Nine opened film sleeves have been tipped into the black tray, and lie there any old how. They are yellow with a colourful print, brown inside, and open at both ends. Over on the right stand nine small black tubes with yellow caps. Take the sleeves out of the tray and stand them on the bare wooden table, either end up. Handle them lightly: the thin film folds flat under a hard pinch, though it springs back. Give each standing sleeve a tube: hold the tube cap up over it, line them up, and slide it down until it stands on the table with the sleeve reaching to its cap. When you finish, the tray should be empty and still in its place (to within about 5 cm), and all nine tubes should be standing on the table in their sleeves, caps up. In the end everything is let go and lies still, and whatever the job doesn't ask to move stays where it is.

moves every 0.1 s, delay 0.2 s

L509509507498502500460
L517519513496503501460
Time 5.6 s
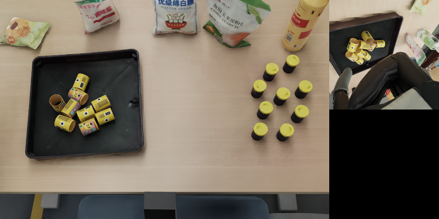C567 R578654338429560537499446584105e608590257 L398665331552571548484453587105e373597255

L523524517495505501463
L523523517494507501483
L523523518493507502493
L523523518492507502500
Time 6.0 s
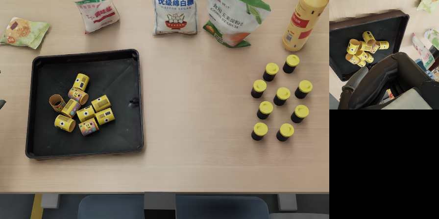C567 R578654338429560537499446584105e608590257 L405673337553575540490459591044e374600261

L522521516493508502500
L518518514493508503500
L515515512493507503500
L513513510493507503500
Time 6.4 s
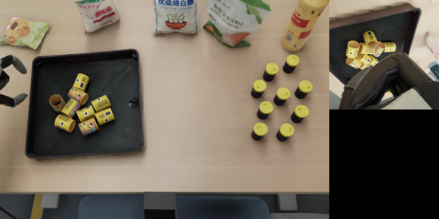C567 R578654338429560537499446584105e608590257 L413682343554580526501468595044e377600269

L509510508493507504500
L507509507493508504500
L505507506494508504500
L504507506494508505500
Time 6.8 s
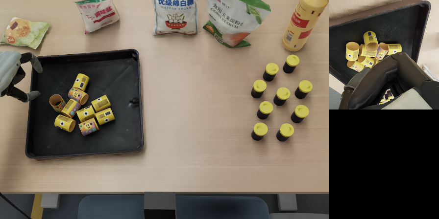C567 R578654338429560537499446584105e608590257 L417686346553583514510477597044e378598275

L502504503496504503500
L502502503497504503500
L502504502496505503500
L503503504497505503500
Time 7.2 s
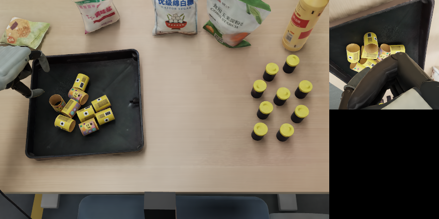C567 R578654338429560537499446584105e608590257 L419688348550586504519484597044e380594280

L502504504498503503500
L503505503498503502500
L503504503498502502500
L502503501
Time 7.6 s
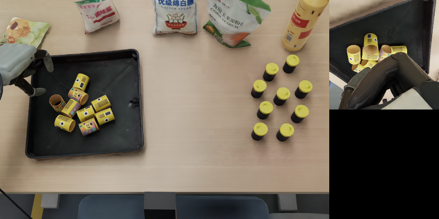C567 R578654338429560537499446584105e608590257 L420689349548588498524489596044e382592283

L502501500
hold
hold
L501511494499501500500
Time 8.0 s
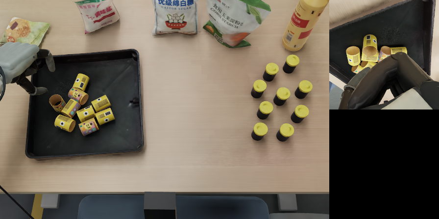C567 R578654338429560537499446584105e608590257 L420690350546589496526490596044e382593284

L501521489499502501500
L500525486497503502500
L500522488497504502500
L500518492497504503500
L501517494497504503500
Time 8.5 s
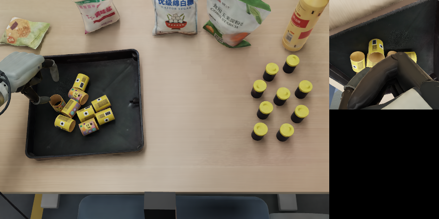C567 R578654338429560537499446584105e608590257 L421698346544589492530494595044e384597284

L501513497497504502500
L500512497497504503500
L500510499498503502500
L501510499
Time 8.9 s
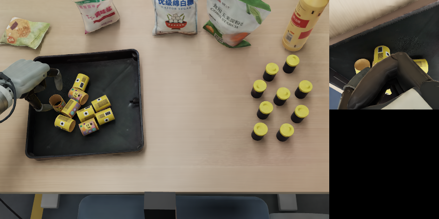C567 R578654338429560537499446584105e608590257 L421703344541590487534498594044e385600285

L500507499
L501506499
L500506499
L500506499
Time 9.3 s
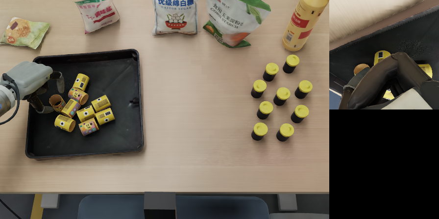C567 R578654338429560537499446584105e608590257 L421706344540590485536500593044e387601286

L500506499
L500507499
L499506498500500501483
L499504498500500501483
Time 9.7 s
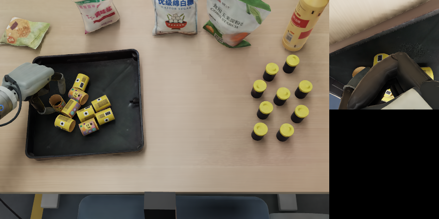C567 R578654338429560537499446584105e608590257 L421708344540590485536500593044e387604286

L500502499500500500494
hold
hold
hold
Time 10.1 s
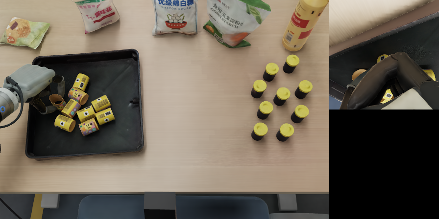C567 R578654338429560537499446584105e608590257 L421709344539591485537500593027e388604286

hold
R495506498499499500460 L499489499
R490511496498498500460 L499477499
R485517493496496499462 L507472498500501500500
R483518493496495498482 L518474495
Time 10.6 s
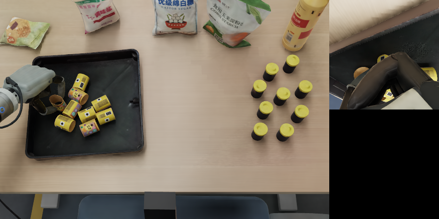C567 R577655337429560537498447584073e607591257 L421707343539591484537500593027e387602286

R483519493495495498493 L528482489500503499500
R483519493495495499500 L531487487500503499500
R482519493495495499500 L532491486500503499500
R482519492495495498500 L534492486500503498500
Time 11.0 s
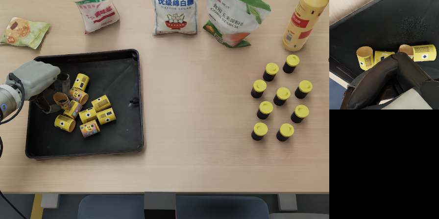C567 R570663334428564527491452588044e607593258 L430699339538591483540501592027e385595287

R483519492495495498500 L534493486500503499500
R482519492495494499500 L536494486500503499500
R482519493495494498500 L536494486500503498500
R483518493495495498500 L536495485500504498500
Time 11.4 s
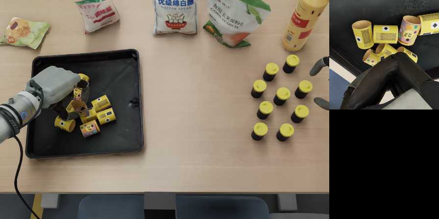C567 R564671331428567518484459590044e606595260 L442697333537591481544501590027e386595288

R482518493495495498500 L535495485500504499500
R482519492495494498500 L535495485500503499500
R482518492495494498500 L535495485499503499500
R483518493495495497500 L536494485499504498500
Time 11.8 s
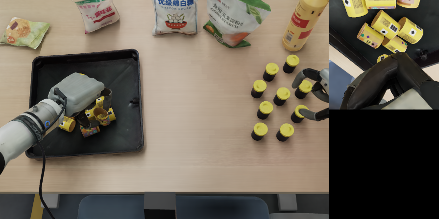C567 R558677328430570509477465591044e605597263 L454696328536591480548500588027e389598290

R485516494495495498500 L536495485500504498500
R486515494495495498500 L535496485500503499500
R489513495496494497500 L535499484500503499500
R489511495496494497500 L535500484500504499500
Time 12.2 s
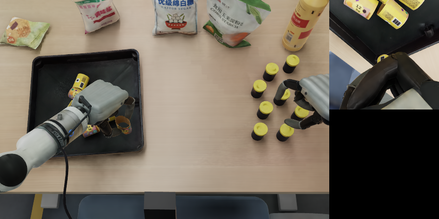C567 R551685325432574498468472591044e603599266 L468695321535591477553501585027e395603294

R491509496496494497500 L531504486500504499500
R492509496496495497500 L528506488500504499500
R493507497496495497500 L521509492500503500500
R494506497496495497500 L516510494500503500500
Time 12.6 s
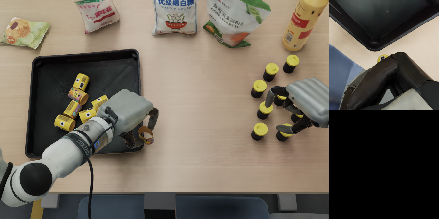C567 R548688324435576490461478589044e602598269 L479696316535591476557500582027e401608296

R495505498496495497500 L511510496500503500500
R496505498496495497500 L510510496500504500500
R496505498496494497500 L508509496500504500500
R496505498496494496500 L507507497500504500500
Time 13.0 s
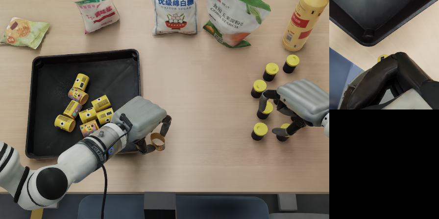C567 R546691323440578482454485587044e601596273 L484700314534591474560500580027e406613297

R498503499498496497500 L504504498
R498502499498497498500 L504504499500503500500
R497504498497497498500 L504505498500503500500
R497503499498497498500 L504505498
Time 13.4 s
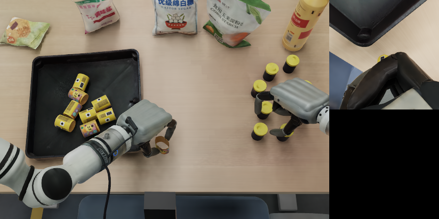C567 R544692322444579475448490585044e600594277 L487702313533591473563501577027e408614297

R497503498 L504504498500502500500
R497504498499499499500 L505505498
R496504498 L504505498
R497502498 L503502498
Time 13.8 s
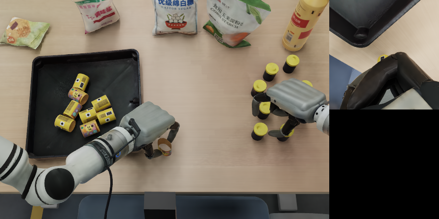C567 R543693322447580472445493583044e599593278 L488704312532591472565501576027e409615297

hold
hold
hold
R500506501501500497500 L502507501
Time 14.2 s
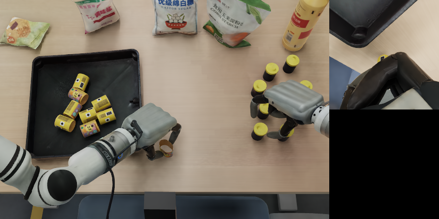C567 R543694321447580471445494583044e599595278 L489705312532591472566501575027e410616296

R502512502503500495500 L504513502
R502515502505501492500 L503514501
R503516503507501488500 L503511500
R500514502505502492500 L501507500500501500524
R500514501503502496500 L500503500500501499524
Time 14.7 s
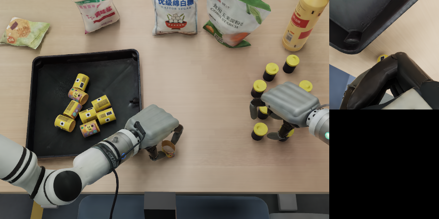C567 R544700323459589478443494582044e598598277 L490710313532591472566500575027e411618296

R502512501 L499502500500500500514
R501509501 L499501500500499501505
R501505500500501500478
R500503499500500500478 L501498501
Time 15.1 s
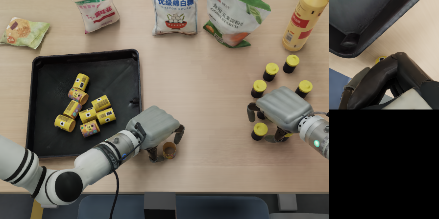C567 R544705323462591481444494583044e598603276 L490711312531591472566501575044e411619295

R501501500500500500491 L500488502
L499477502
L489476511497493499500
L480481518494488498500
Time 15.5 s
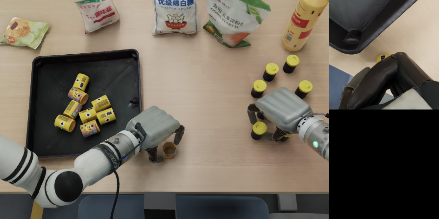C567 R544705323462590481444494583029e598604276 L490707312531590471566501575044e410617296

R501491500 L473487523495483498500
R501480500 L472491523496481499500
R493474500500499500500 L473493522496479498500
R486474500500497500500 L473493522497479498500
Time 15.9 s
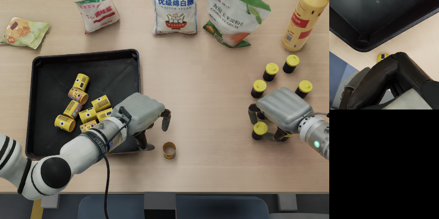C567 R544702322462590481444494583029e598601276 L481701319540587472549505587044e405612297

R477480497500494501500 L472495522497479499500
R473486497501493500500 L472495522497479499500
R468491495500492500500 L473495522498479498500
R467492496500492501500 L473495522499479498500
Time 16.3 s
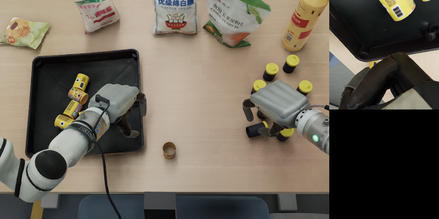C567 R538694321464591479440494579023e599595278 L472699326548585480526508596044e402612295

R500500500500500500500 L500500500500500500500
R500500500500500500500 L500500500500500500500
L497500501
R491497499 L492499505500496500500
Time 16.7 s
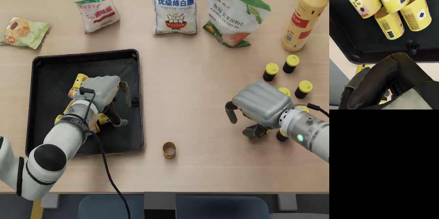C567 R532693320466591477435495576023e597595280 L467698331552584486512509599044e400612293

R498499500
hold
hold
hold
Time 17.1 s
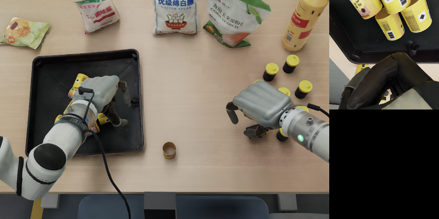C567 R530693320466591476434494575023e597596280 L465698332553584488509509599044e400612293

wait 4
R508506503501504500529
R516511505501507501529
R522515505501513501516
R522515505502517501505
R520515504502519503500
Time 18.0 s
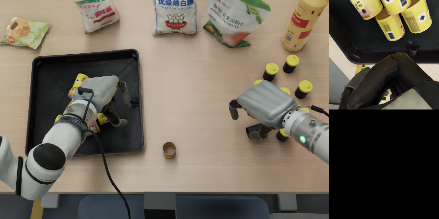C567 R535696322463591481441493580043e598600277 L465698332553584488509509599044e400612293

R521515506503520502500
R518518505503517501500
R515520504502515502500
R510521503501509501500
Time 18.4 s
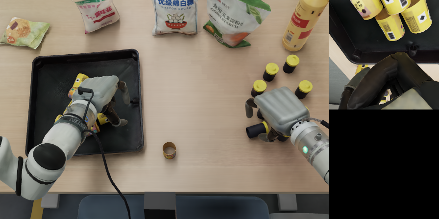C567 R541701324458590493461489591043e598609271 L465698332553584488509509599044e400612293

R505521502501504500500
R502516501
R500511500
R501506500500500500473
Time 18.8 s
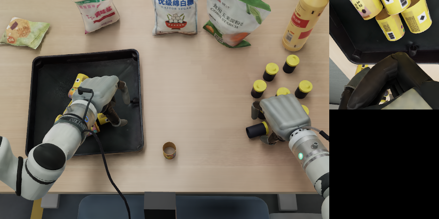C567 R544710325456590500471486595043e595617267 L465698332553584488509509599044e400612293

R501503499499500500473
R501501499499500500487
hold
hold
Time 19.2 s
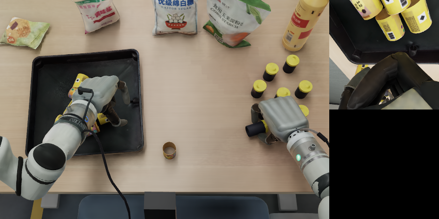C567 R544711325456590499471487595025e594619267 L465698332553584488509509599044e400612293

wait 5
R501498499
R501496499
R500494500
R500494501
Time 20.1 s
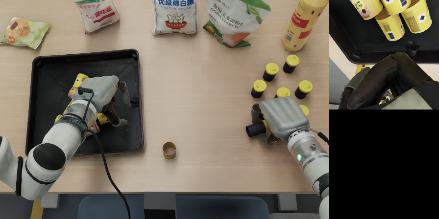C567 R544711325456590499471487595025e594618267 L465698332553584488509509599044e400612293

R500493501501500499500
R500493501
R500493501502496495500
R501493501503492491500
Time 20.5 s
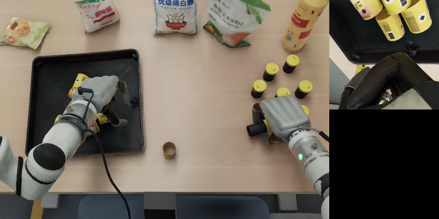C567 R544709325457590499471487595025e595617267 L465698332553584488509509599044e400612293

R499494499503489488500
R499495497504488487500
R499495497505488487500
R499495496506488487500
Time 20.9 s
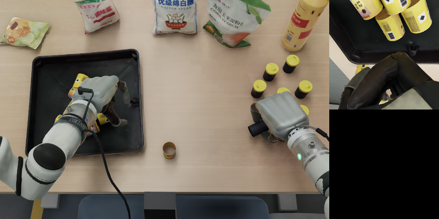C567 R545707324470596498458489590025e596614269 L465698332553584488509509599044e400612293

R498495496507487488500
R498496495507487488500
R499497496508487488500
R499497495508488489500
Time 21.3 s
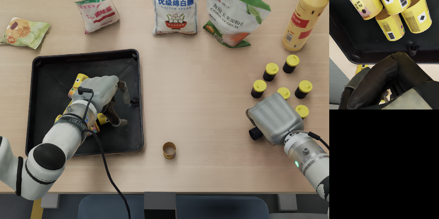C567 R545705322491600504438492578022e595613271 L465698332553584488509509599044e400612293

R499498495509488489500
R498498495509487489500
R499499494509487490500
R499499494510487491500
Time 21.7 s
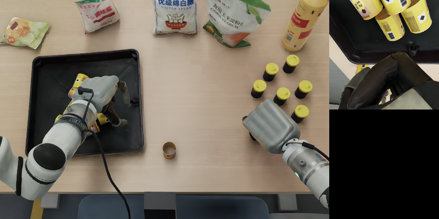C567 R545704320506599516424494565022e595614271 L465698332553584488509509599044e400612293

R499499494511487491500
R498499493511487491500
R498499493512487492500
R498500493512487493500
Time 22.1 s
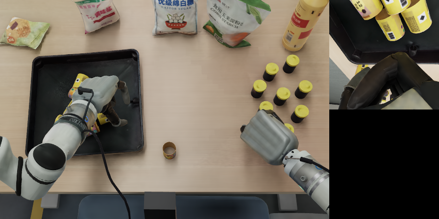C567 R545704318515593532413497549022e594616270 L465698332553584488509509599044e400612293

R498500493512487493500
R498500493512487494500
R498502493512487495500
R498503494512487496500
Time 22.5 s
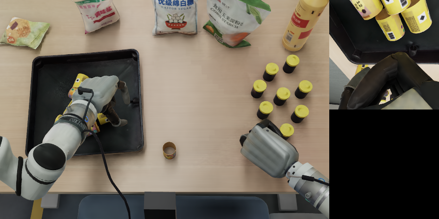C567 R545704316516585551405499532022e592620268 L465698332553584488509509599044e400612293

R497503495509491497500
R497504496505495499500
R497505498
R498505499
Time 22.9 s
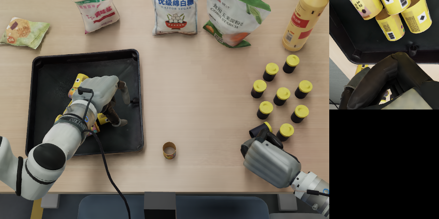C567 R545706314513577563402501520022e589625265 L465698332553584488509509599044e400612293

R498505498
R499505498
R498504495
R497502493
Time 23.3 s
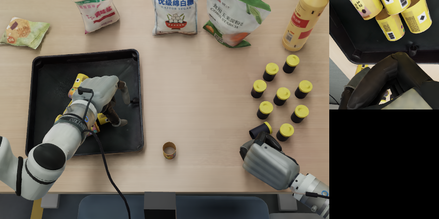C567 R545708314513577563402501519022e587628264 L465698332553584488509509599044e400612293

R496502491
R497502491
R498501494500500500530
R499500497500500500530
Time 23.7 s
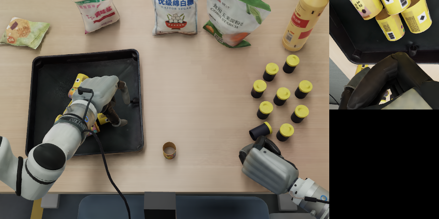C567 R544709312513577563402500519022e587629262 L465698332553584488509509599044e400612293

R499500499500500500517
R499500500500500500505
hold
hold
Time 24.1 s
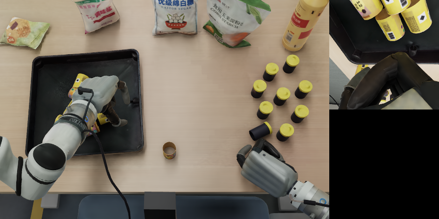C567 R544710311513577563402501519043e587629262 L465698332553584488509509599044e400612293

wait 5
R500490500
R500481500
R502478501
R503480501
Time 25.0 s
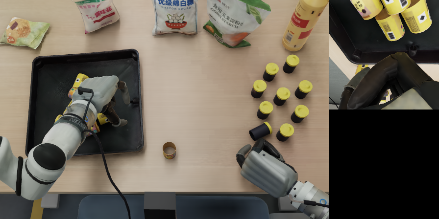C567 R543706311512577563402500519043e589626263 L465698332553584488509509599044e400612293

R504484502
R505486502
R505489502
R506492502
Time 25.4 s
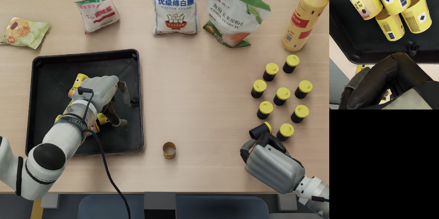C567 R545698311513577563402500519043e593620266 L465698332553584488509509599044e400612293

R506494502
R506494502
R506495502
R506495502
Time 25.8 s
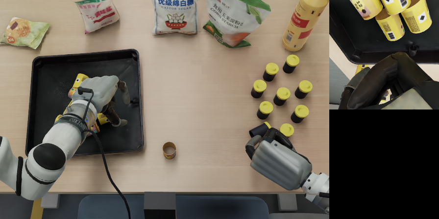C567 R547695312513577563402500519043e595616267 L465698332553584488509509599045e400612293

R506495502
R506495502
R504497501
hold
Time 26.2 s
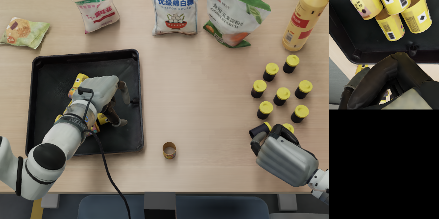C567 R550693313513577563402500519043e596614268 L465698332553584488509509599045e400612293

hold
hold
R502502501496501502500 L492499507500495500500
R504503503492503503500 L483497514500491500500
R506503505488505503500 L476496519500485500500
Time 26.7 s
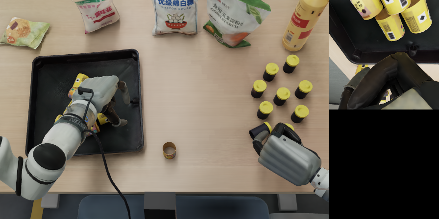C567 R550693314512578562402500520043e597613268 L465698332553584488508509599045e399612293

R505504504485506504500 L474495520500481500500
R506503505484506504500 L475496520500480499500
R506503505484506505500 L477496519500480499500
R506503506485506505500 L476496519499480499500
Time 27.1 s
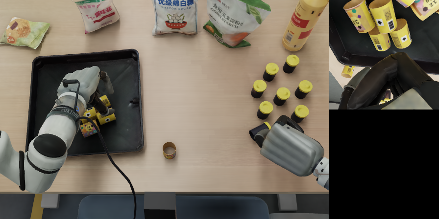C567 R552694315510590543404498528043e598606273 L455696340555584501483510598045e399612292

R506504505485506505500 L478496518499480499500
R506504505485506506500 L480495518500480499500
R507504505485506506500 L482496516501480499500
R506503505485506507500 L485497514500480499500
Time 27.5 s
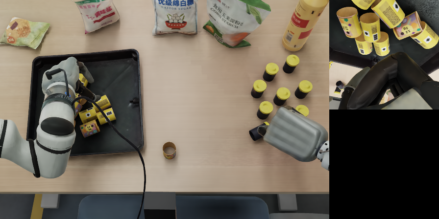C567 R553695317505597523407497536043e597600278 L446695346553583514460511591045e401614292

R507503506485506507500 L487498511500480499500
R507504506486505507500 L491498509500481499500
R507504506487505507500 L493499507500481499500
R507504505487505508500 L495498506500480499500
